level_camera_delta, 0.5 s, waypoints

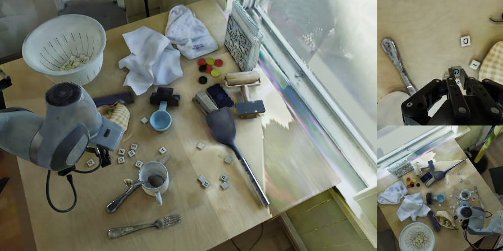R -242 840 322, 1 100 0, -45 1 89, 17. Camera 897, 1 89 45, 100 -1 0

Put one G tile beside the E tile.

R400510465501607501489
